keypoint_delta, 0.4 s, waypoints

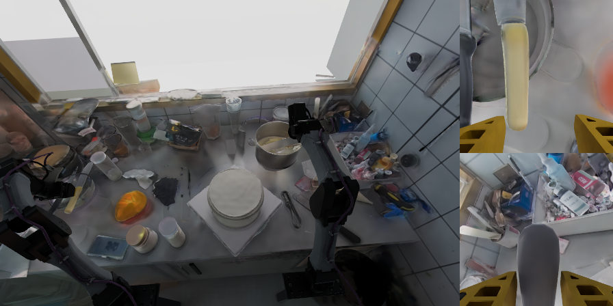R 363 582 600, 76 47 45, 17 53 -83, 28. L -714 706 392, -3 96 29, 99 -1 12, 47. Camera 880, -3 76 65, 100 3 0

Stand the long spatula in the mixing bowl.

R494519508513506472503476518 L500500500505500501496500500
